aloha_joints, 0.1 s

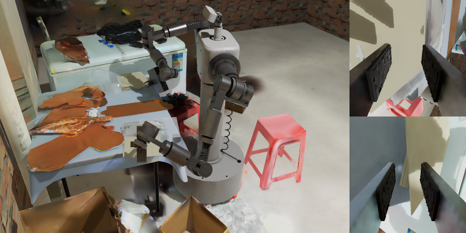R joints -8 105 -17 -95 63 130 69, 401 -256 45, 52 -65 -56, 35 -43 83, 27. L joints -114 -55 89 -103 -92 107 -30, 445 413 65, 0 -77 -64, -5 -64 77, 32. Camera 408 1623 1056, -8 -82 -56, -99 10 0
[-1.995, -0.964, 1.553, -1.799, -1.601, 1.860, -0.518, 0.34, -0.142, 1.830, -0.300, -1.665, 1.095, 2.264, 1.206, 0.28]

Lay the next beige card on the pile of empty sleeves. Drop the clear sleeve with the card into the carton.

[-1.870, -0.965, 1.345, -1.518, -1.767, 1.894, -0.271, 0.40, -0.136, 1.830, -0.296, -1.672, 1.096, 2.260, 1.199, 0.28]
